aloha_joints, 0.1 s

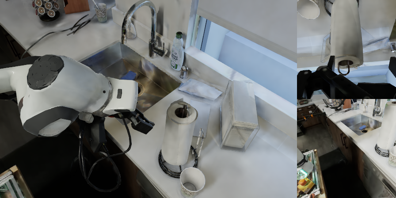R joints -4 -29 -15 -132 1 140 -13, 519 -175 378, 59 -6 -81, 14 99 2, 88. Camera 259 -501 932, 42 50 -76, 76 -65 0
[-0.068, -0.499, -0.263, -2.307, 0.023, 2.444, -0.218, 1.00]

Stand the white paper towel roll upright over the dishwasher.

[-0.095, -0.472, -0.242, -2.291, -0.010, 2.490, -0.175, 1.00]
